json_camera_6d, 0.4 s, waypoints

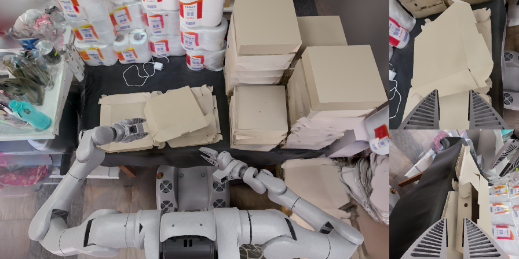R 42 111 1286, -69 -30 66, -24 -76 -60, 29. L -241 -10 1267, 37 -11 92, 19 98 4, 55. Camera 1359, -1 -36 -93
{"right": {"position": [0.042, 0.111, 1.286], "rotation": [-0.686, 0.570, -0.452, -0.242, -0.765, -0.597], "gripper": 0.029}, "left": {"position": [-0.241, -0.010, 1.267], "rotation": [0.908, -0.159, -0.388, 0.190, 0.981, 0.043], "gripper": 0.055}}

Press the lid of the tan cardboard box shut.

{"right": {"position": [0.042, 0.111, 1.286], "rotation": [-0.686, 0.570, -0.452, -0.242, -0.765, -0.597], "gripper": 0.030}, "left": {"position": [-0.172, -0.066, 1.270], "rotation": [0.908, -0.159, -0.388, 0.193, 0.980, 0.051], "gripper": 0.056}}
